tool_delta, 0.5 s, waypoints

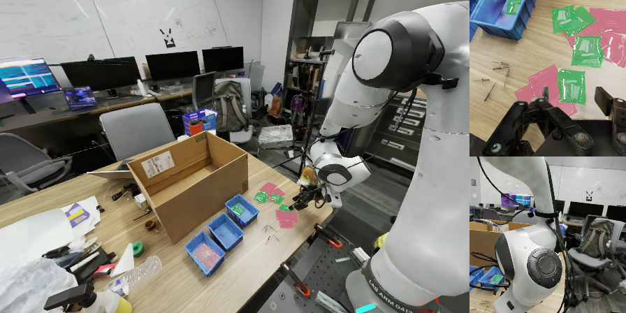R 238 674 525, -57 80 19, 51 16 85, 61. Camera 738, -3 59 81, 100 5 0

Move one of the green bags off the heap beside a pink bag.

R481510537499504513501
